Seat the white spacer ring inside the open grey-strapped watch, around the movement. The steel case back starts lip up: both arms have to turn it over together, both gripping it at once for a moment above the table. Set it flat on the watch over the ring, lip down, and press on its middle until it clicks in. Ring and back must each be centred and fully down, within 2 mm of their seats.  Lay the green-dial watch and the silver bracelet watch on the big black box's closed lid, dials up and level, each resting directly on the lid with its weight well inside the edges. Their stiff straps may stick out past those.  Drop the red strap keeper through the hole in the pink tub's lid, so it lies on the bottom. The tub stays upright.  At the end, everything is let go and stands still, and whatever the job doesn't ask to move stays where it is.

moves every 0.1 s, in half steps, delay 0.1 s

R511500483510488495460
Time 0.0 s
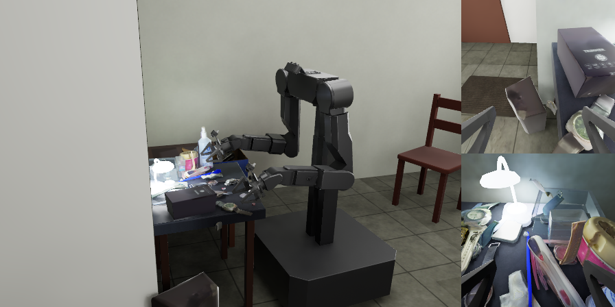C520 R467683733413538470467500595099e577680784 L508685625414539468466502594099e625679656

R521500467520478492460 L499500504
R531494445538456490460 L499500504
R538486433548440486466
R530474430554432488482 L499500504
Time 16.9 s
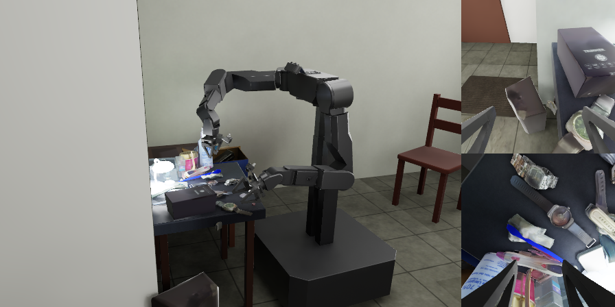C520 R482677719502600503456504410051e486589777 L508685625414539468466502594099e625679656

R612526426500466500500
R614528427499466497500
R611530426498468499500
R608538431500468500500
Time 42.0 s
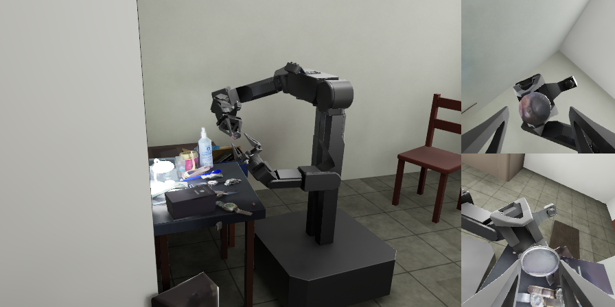C520 R507637678532547418417472451043e492612793 L510638672443431545575434493069e611681659

R486472486496502505500 L486492510e487498484
R493474489496500505500 L492498510
R495474492496500505500 L496504500
R493474495496500505500 L496504499
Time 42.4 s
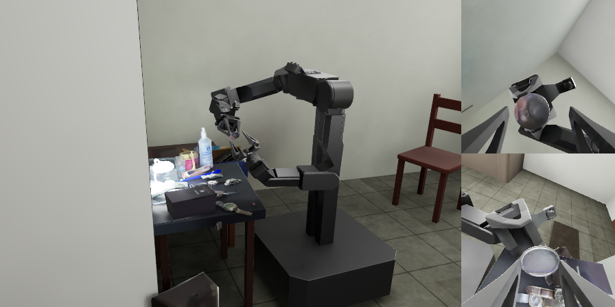C520 R506637677532547418417473452043e492612793 L508636674444430544575434491069e609681658

R495474496496500505500 L496504499
R495474496 L496504499
R495474496496500505500 L496504499
R497478497 L496504500
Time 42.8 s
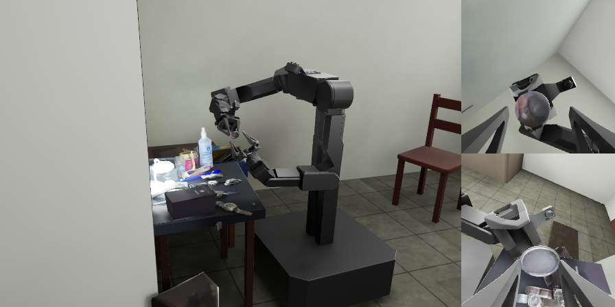C520 R505636677531546417417472453043e492611793 L508636673444430544575434491069e609681658

R498484499 L497504501
R500492500
R502494501
R502496501
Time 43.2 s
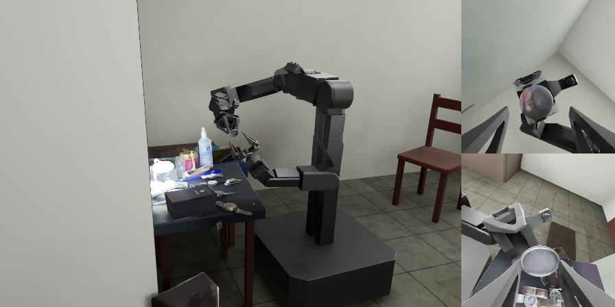C520 R504634677530546417417470453043e492610793 L508636674444430544575434492069e609681658

hold
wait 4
L494494504
L488490508
L488482510
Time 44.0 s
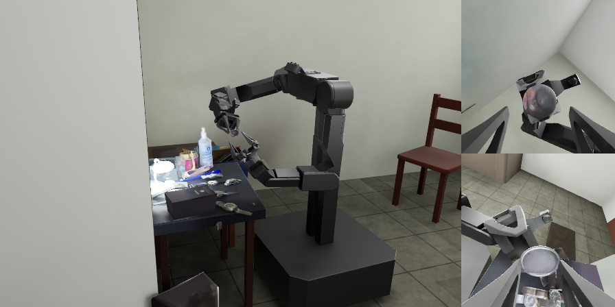C520 R505634677531546417417470453043e492610793 L507636674443431545574433492069e608681658

L488478510
L491478512e486498493
L494478511e488498493
L498482512
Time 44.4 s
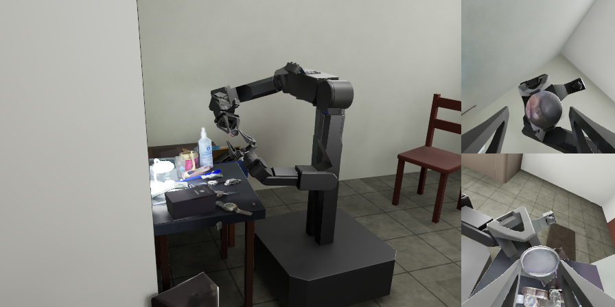C520 R505634677531546417417470453043e492610793 L504635675442431544574433492069e606680657

L499486502
L502488501
L504486501
L504488501
L504486501
L504486501
L504486501
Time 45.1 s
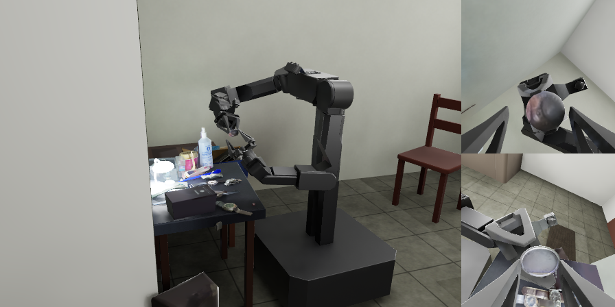C520 R505634677531546417417470453043e492610793 L504634676442432545573433492069e605680657

L502490501
L500496500
hold
hold
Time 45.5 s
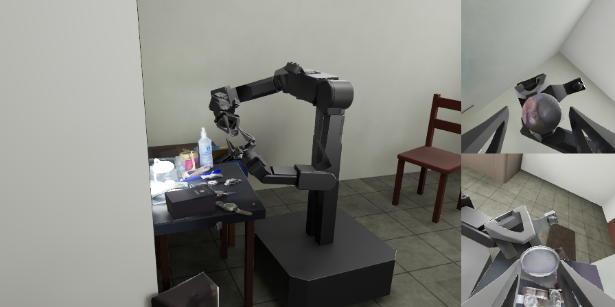C520 R505634677531546417417470453043e492610793 L504633676443431545574433492069e605680657

hold
L500496500
L502494501
L502494501
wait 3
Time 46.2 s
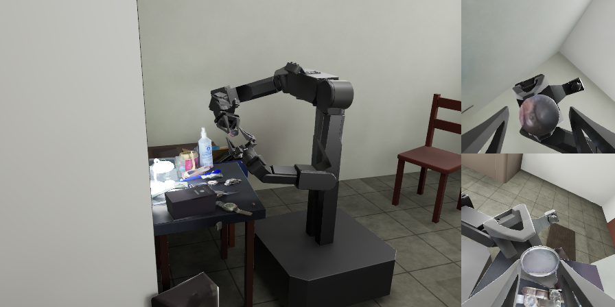C520 R505634677531546417417470453043e492610793 L504632676443431545574434492069e605680657

L500500500500500500471
L500500500500500500471
L500500500500500500484
hold
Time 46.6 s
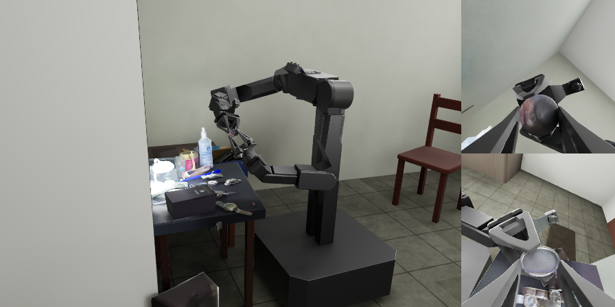C520 R505634677531546417417470453043e492610793 L504632676443431545574434492043e605680657

hold
hold
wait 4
R500500500500500500514
R500500500500500500513
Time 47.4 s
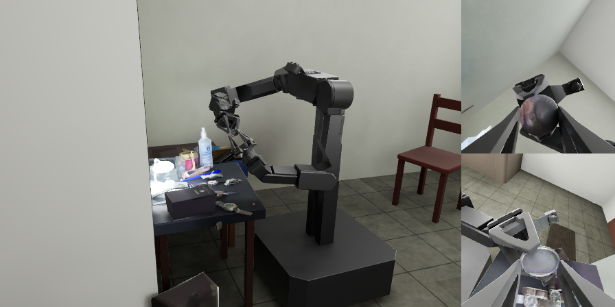C520 R505634677531546417417470453045e492610793 L504632676443431545574434492043e605680657

R500500500500500500508
hold
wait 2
R494492517
R488482534
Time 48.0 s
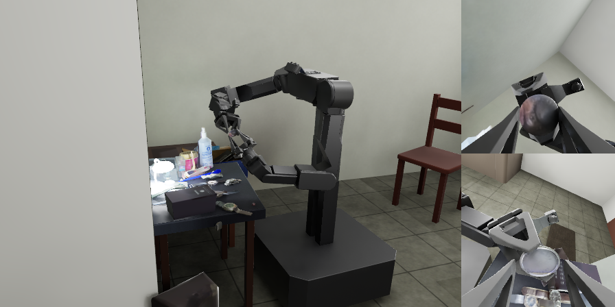C520 R505634677531546417417470453055e492610794 L504632676443431545574434492043e605680657

R489480571508502503500
R496486597513506505500
R508520618531508509500 L492516510489504500500
R518552626547510511500 L484532522478506501500e481492470
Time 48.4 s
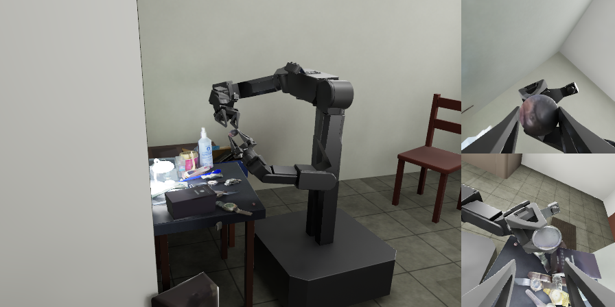C520 R503631691527552419416472453055e495604804 L505632677444431546575434492043e604680656

R523574623553508511500 L464562534456510497500e460486447
R525582622554508509500 L455590541434514495500
R518584618554510509500 L448596536427514495500
R518584618554510509500e530494541 L448594536425516496500
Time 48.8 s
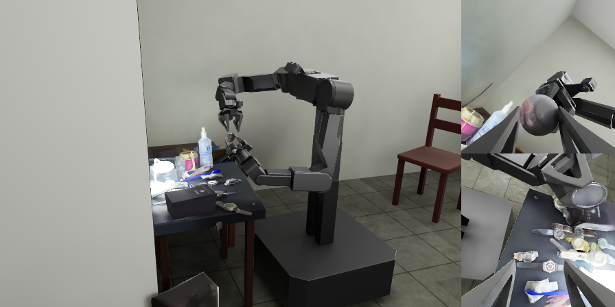C520 R505645715516581443414482451055e502597818 L499642685450452572576436511043e597677648

R517586615556510510500e526504533 L455592537425516496500
R521592612555512507500 L455590535425516496500
R526584593552510504500 L460588534427516496500
R522566572550510503500 L461588537426518498500
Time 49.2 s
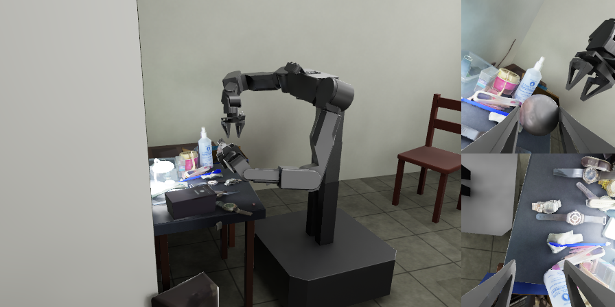C520 R505659737502597478411492455055e506596823 L491660695459500591579450535043e583671639

R520544544533506502500 L465586536426518498500
R523536525520500497500 L464586540426516498500
R518524515511498498500 L467580548429518497500
R514518507505498498500e491486490 L472580554429520497500
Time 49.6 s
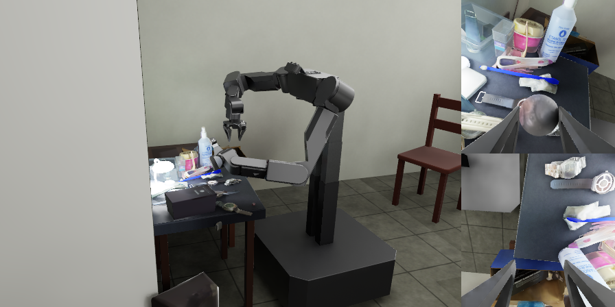C520 R506665746498600499409498459055e505597822 L484678700469552580584476548043e569664637

R512514502e490480488 L475580544437518498500
R505506504 L482578538446514497500
L492568523459508496500
R503506499 L499550519474506495500
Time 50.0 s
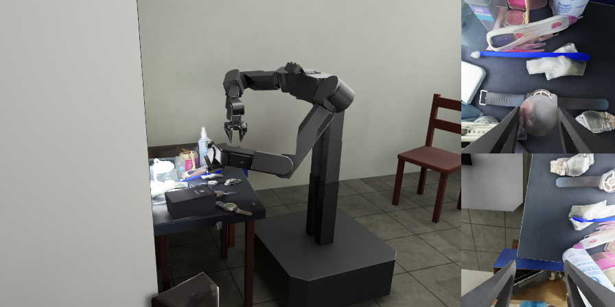C520 R508667747500600500409500459055e504594821 L479692708476581553589498545043e556658643

R504506500 L500536504487502495500
R502504501e493480491 L501528503496500494500
R503504503e493476491 L500522500
R497498503 L502520501e491490495
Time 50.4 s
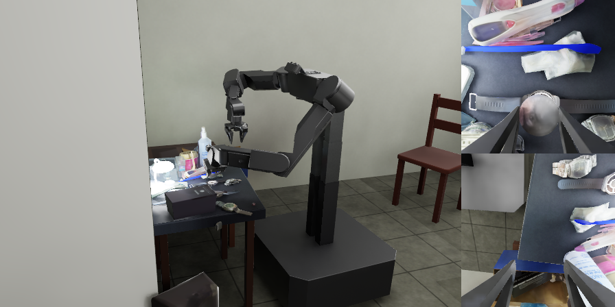C520 R509668747501600501409501458055e504594820 L479698709478586546590500543043e553656645

R496498499 L501512503e491490495
L501508496
L500508496
L500508494
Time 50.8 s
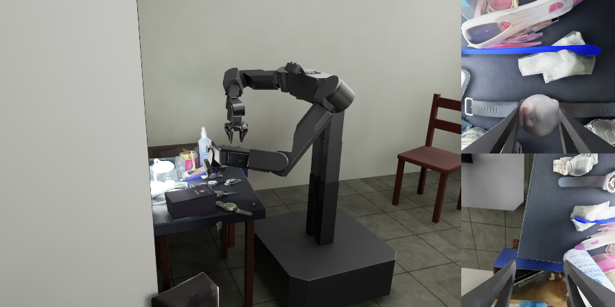C520 R508668747500600501409500458055e503592820 L479699710478586545591501542043e552655645

L501506496
hold
hold
hold
